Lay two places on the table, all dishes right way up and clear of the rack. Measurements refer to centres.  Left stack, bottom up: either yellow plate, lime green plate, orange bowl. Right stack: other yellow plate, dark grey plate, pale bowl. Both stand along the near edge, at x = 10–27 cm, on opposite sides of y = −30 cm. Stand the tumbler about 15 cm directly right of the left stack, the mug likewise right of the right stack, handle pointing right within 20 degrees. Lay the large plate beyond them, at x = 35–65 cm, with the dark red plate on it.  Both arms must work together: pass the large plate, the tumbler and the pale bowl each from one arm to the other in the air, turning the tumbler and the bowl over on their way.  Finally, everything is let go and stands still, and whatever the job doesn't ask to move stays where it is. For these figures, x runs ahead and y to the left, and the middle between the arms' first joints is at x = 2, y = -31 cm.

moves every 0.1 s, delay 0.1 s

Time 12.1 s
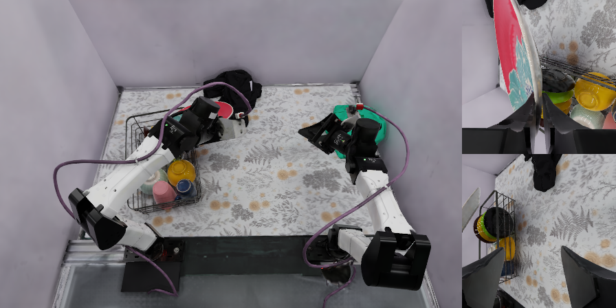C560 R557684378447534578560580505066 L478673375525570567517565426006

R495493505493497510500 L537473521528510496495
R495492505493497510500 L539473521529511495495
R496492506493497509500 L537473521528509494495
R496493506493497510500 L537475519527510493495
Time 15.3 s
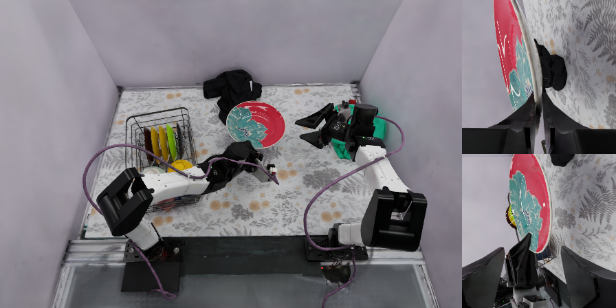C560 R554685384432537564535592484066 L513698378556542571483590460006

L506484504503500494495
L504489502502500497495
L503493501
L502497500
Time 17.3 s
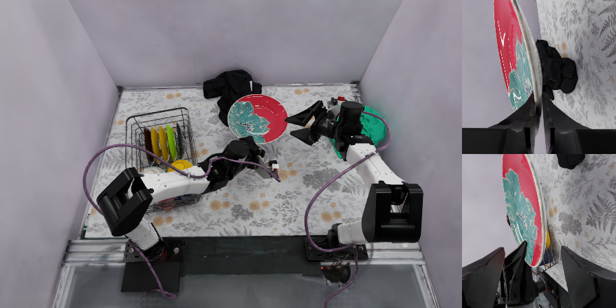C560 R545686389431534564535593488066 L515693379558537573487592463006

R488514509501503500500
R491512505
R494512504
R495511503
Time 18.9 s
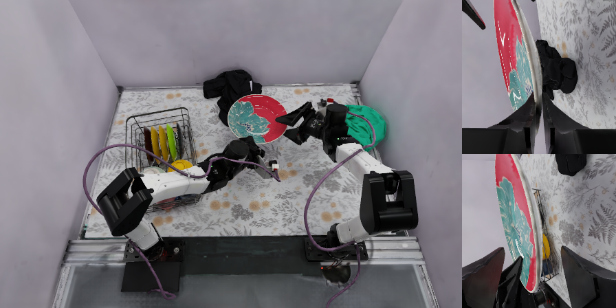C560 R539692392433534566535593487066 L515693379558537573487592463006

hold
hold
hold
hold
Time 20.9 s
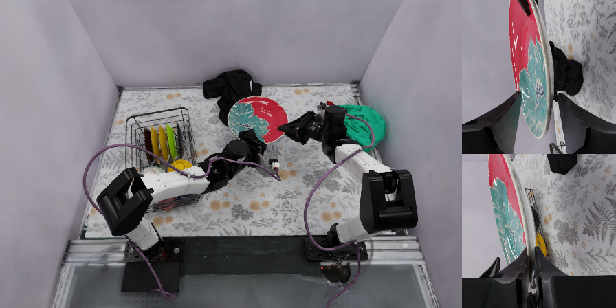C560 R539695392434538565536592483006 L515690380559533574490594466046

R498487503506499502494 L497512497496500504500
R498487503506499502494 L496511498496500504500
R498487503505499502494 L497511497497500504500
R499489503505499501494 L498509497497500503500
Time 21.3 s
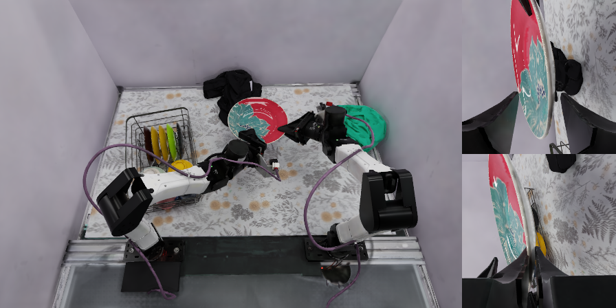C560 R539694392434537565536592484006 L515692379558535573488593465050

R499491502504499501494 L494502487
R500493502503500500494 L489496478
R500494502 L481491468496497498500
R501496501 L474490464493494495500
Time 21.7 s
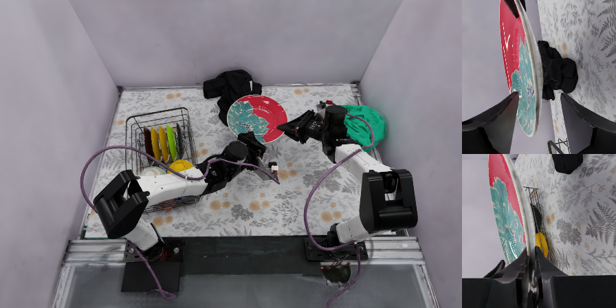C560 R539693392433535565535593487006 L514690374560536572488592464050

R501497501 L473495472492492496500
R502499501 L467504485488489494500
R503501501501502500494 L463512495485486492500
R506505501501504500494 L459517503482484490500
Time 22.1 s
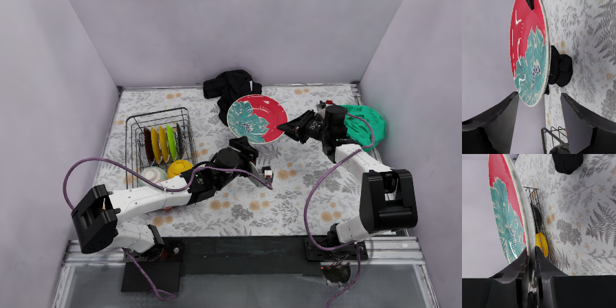C560 R539693392433535565535593487006 L507684366560536572499590456050

R508510500500506500494 L455515508481482489500
R511517499499509499494 L454513512481481487500
R513522499498511499494 L456512510481482487500
R516522500499513498494 L458511509481483486500
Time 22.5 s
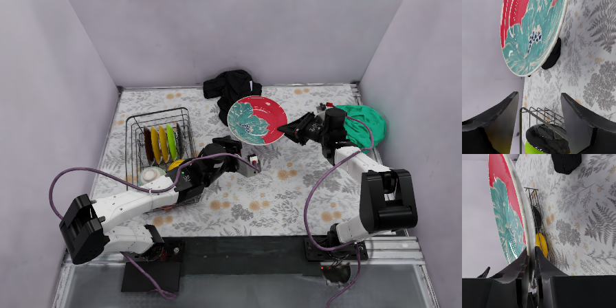C560 R539696391434535567534593485006 L494684369551540576519581445050

R518521502501514498494 L459510508481484486500
R519521502501515498494 L461507507481485485500
R520521502502516498494 L462503506481485484500
R522521502501516498494 L464499506482485484495
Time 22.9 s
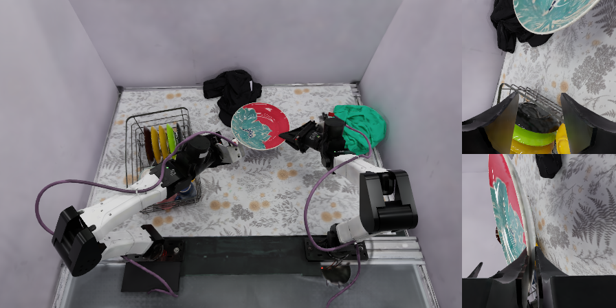C560 R542704389441537571534592480006 L480687371544547577540567437050

R523520502502516498494 L465495506483485483495
R523519502502515498494 L466495505483486483494
R524519501502515499494 L465496504483486483500
R524520501502514499494 L465496504483486483495
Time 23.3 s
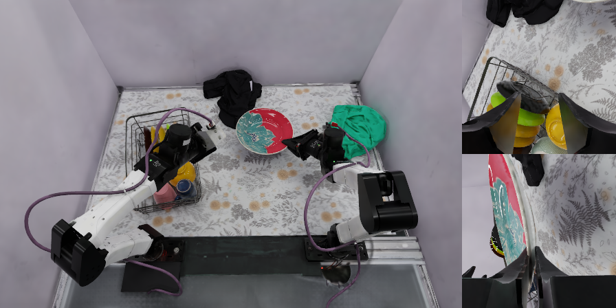C560 R546711387448538576532591476006 L468685374538552577560549437043

R523521501502513499494 L466495503483486483500
R520522502502512498494 L466495503484486483495
R518524503501510498494 L467496503484486483500
R515525503500509498494 L467499504483487483500
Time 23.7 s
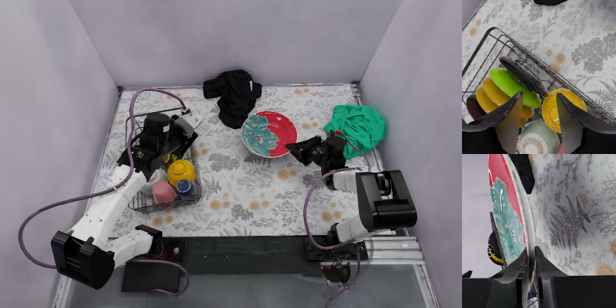C560 R549716386453538580531592474006 L455682375533556576577530444038

R514523503500508498494 L468502505482487483500
R513521503501508498494 L469505506482487483500
R512519503501507498494 L469507505482487482500
R511518504501506499494 L470508504483487482495
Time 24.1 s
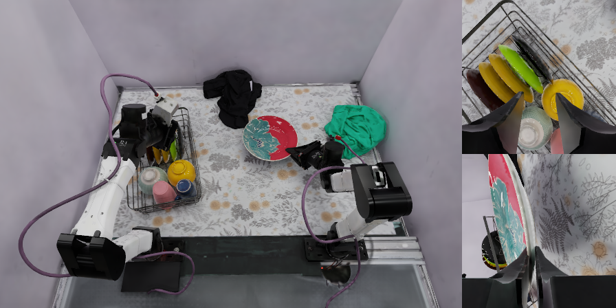C560 R550722385455539580530591473006 L443681377530562573589510455038

R510517504501506499494 L470508505483486482495
R510517503501506499494 L470509505484486482500
R510517502500506498494 L470509506484486482500
R510518501500506498494 L469511506485486482500
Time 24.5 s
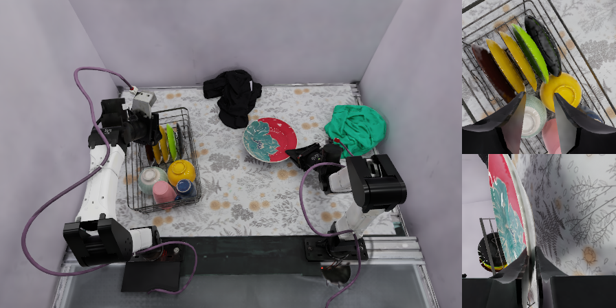C560 R550726386455539580530591473006 L431683379528567569595490472033

R510518501500506498494 L469512507485486482500
R510519501500505498494 L472513506486487483500
R510518500499505498494 L476513506487489484500
R510515500500505498494 L482512505489491486500
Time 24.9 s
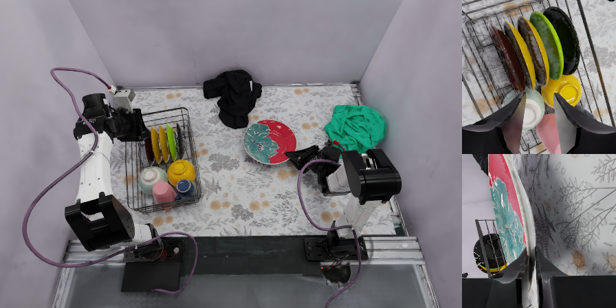C560 R551730386455539580530591472006 L421686381527572564596474489033

R509512500500505498494 L487512505491493488500
R509511500500505498494 L491512505493495490500
R509511500500505498494 L494512505495496492500
R509511499499505498494 L494511505496497493500
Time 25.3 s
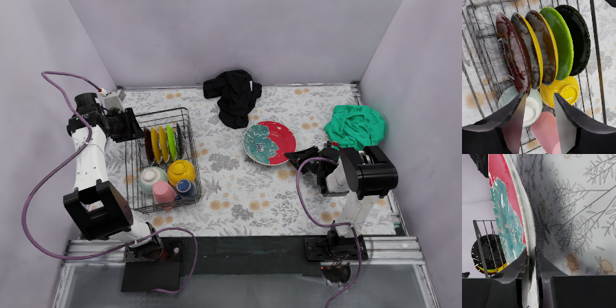C560 R551731386455539581530591473006 L418689382529574561594465498033

R510512499499505498494 L494511506496497494500
R510512498499505498494 L493512506496497494500
R509512498499505498494 L493513507496497494500
R509512498498505498494 L493510507497497495500
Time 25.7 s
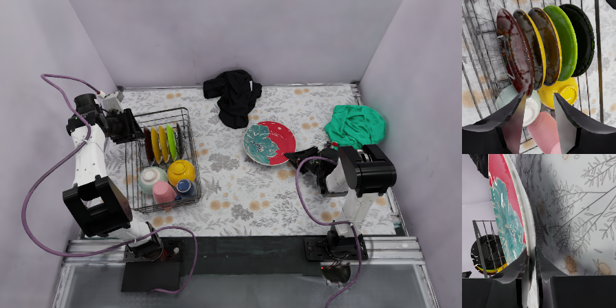C560 R551732386455538581530592473006 L417691382529575560592462503033

R510510498498505498494 L494507506498498496500
R510509499499505498494 L495505506499499497500
R509509499499505498494 L496504506
R509509499499505498494 L496504506
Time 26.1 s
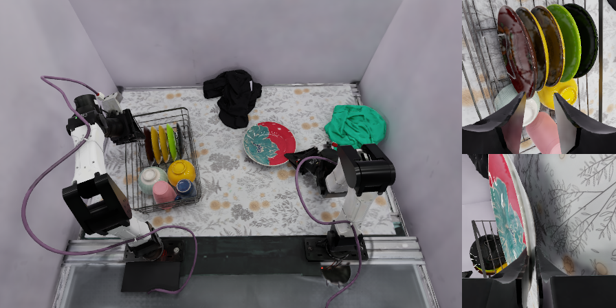C560 R551733386456538581530592473006 L416692382529575559592460505033

R509508499498505498494 L496504506
R507506500499504499494 L496503505
R505502501 L497500504
L499497503
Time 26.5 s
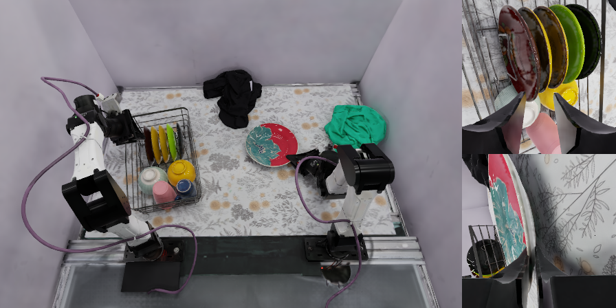C560 R553735386460540582530591471006 L415694383531575558591459506033

L500497502
R498499500
R498499500
hold
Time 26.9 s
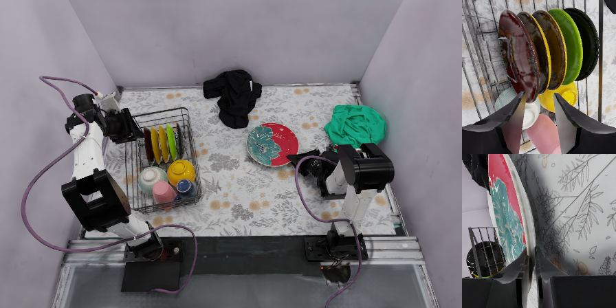C560 R553735386460540583530591471006 L415693384531575559591458505033

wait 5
R499497500499499500514 L501503500
R499495500499499500505 L502504501500500499500
R499493500499499500514 L503507502
R498494499497499499505 L505511503501500497500
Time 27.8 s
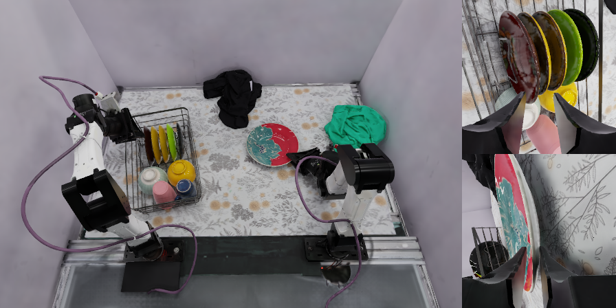C560 R553732387460537584528592473014 L415692384530574560591459505033

R498497498496499498518 L506514502
R498501497494499498512 L508518501499500497500
R498504495493498497518 L509517501498500497500
R497505493492496497510 L510517502
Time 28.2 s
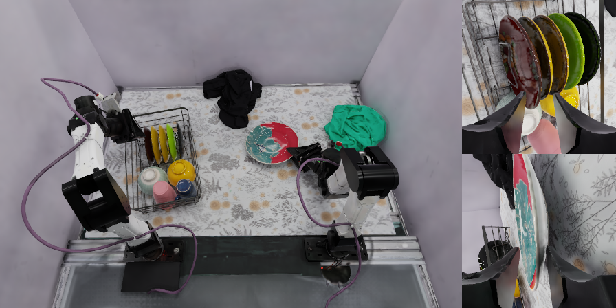C560 R553727388460533585528593477034 L415695385531573561591458504033

R504506486492497497507 L509517501498500498495
R512508481492497497500 L510517500497500498495
R512512481492498497500 L509515499497500498500
R516519477490499496500 L508514499497500498500
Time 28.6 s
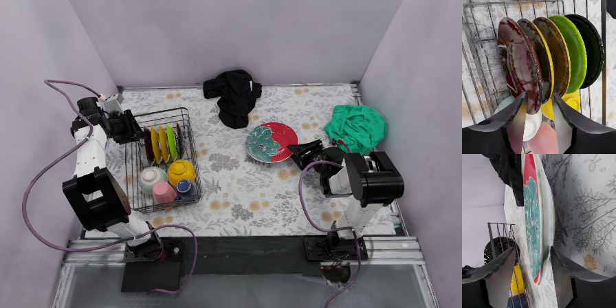C560 R555722387458530586527594480042 L416697387531572562590457504029

R513523475489499496500 L508514498497500498500
R514522474489498496500 L508515498497500498500
R510521478489498496500 L507514497497500499500
R508522479489498496500 L507513497497500499492
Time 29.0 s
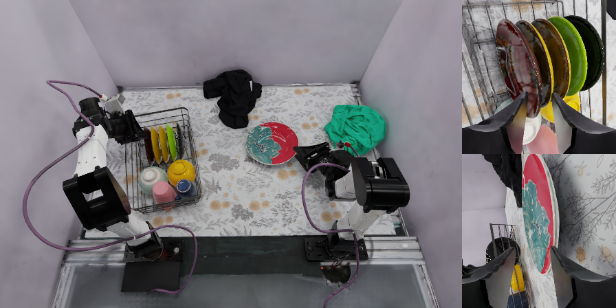C560 R559720385460529587527595481042 L417698387532572562590457504029

R506529477486498496500 L507513497497500499492
R508534475484499496500 L507513497497500499494
R508534476484499497500 L507513496496500499500
R508533476485499497500 L506513496496500499500
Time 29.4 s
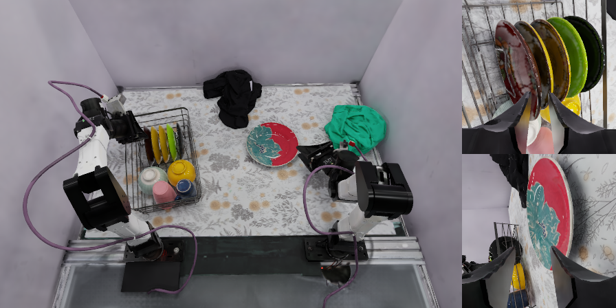C560 R561719383460527587527595483042 L417698387532572562590457503021

R507533476485499497500 L506513496496500499500
R505533477484499497500 L506513496496499499500
R503532479485499497500 L506512496496499499500
R501533480485498497500 L506512495496499499500
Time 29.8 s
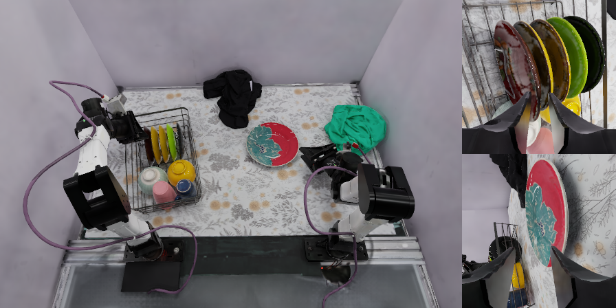C560 R563718382460527587527595483042 L418699388532572562590457503021

R501535481484499497500 L505512495497499499500
R500535481484499498500 L504512495497499499500
R500535482484499498500 L503509496497500500500
R500534482484499498500 L501503498
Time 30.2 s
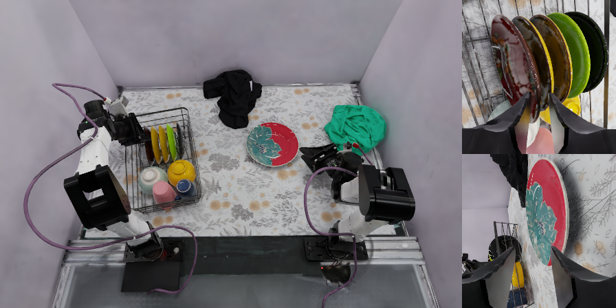C560 R563719381460528587528594483042 L419702386533573560589455505021

R500532483485499498500
R500528486486500499500
R500523488488500500500
R500518491490500501500
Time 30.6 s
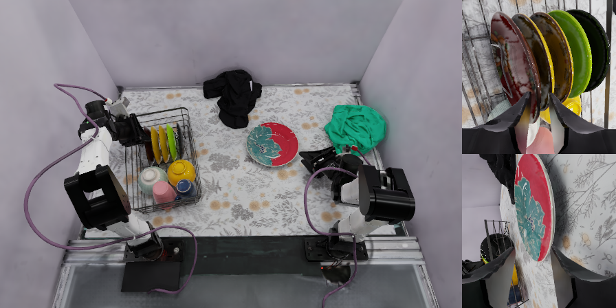C560 R563724378460534585531592477042 L419702386533573560590456505021

R500513494492500501500
R499509495494500501500
R499506497496500501500
R499502499
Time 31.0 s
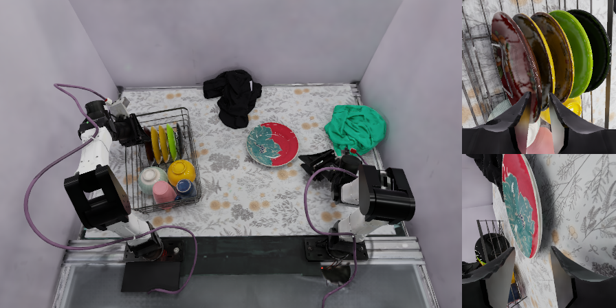C560 R563727377460540582530591471042 L419702386532573560590456505021

hold
R500498501
R500498502
R500498502
R500498502
R500498502
R500498502
R500498502
R500498501
R500498502 L500499501500500500480
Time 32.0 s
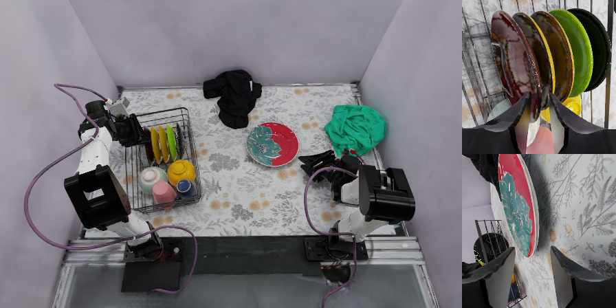C560 R563728376460541582530590470042 L419702386532574559590456505021

R500498502 L500499501500500500480
R500498502 L500499501501500500488
R500498501
R500498501
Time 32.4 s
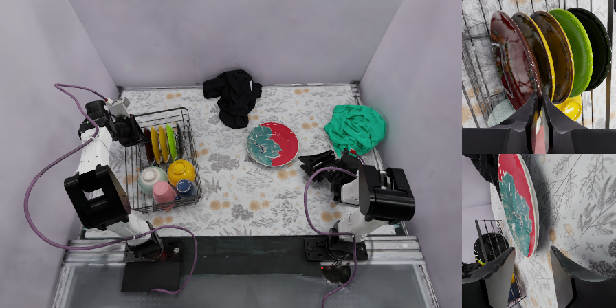C560 R563728376460541582530590470042 L419702386533574559590457504005

R500498501
R501496501 L501487500499499499496
R501494501 L502475499
R502492501501499501500 L504461497498499499496
R503490500 L505449496499499499496
R503493500500499502500 L504451497500499499496
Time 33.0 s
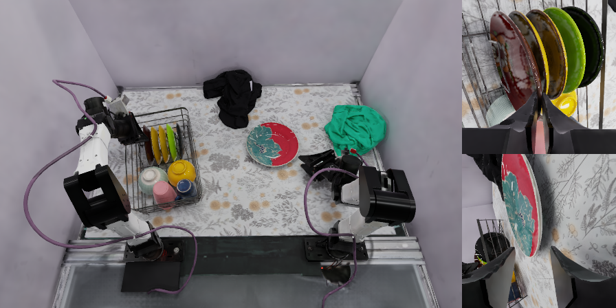C560 R564726377459539583530591472042 L420696385534575556589456506005

R503492498 L500451495499498503497
R504491497499498503500 L497454491496498506497
R504491498499498502500 L496465490495498506497
R504489498499498503500 L498465491497500512497
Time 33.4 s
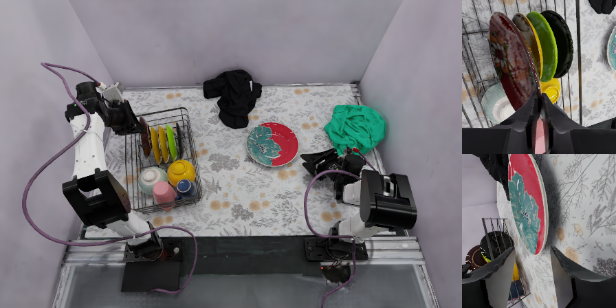C560 R565722377458536583528592474042 L421680385532577556591458506005

R503489497498498503500 L503467489498503517497
R503491496498498503500 L506471490498505516497
R505488496499498503500 L513467490499508519497
R505487496499498503500 L512468487499508522497
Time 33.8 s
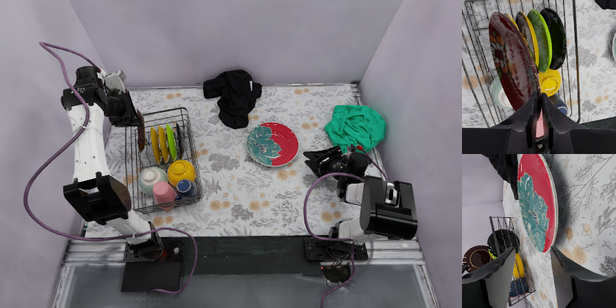C560 R566718377456534583527593476042 L424670383522581554596471504005

R506484496499498503500 L514469488499508525497
R507481497499498503500 L517469490501509527497
R507481497499498503500 L523476492502509527497
R507483496498498503500 L525483495504509527497
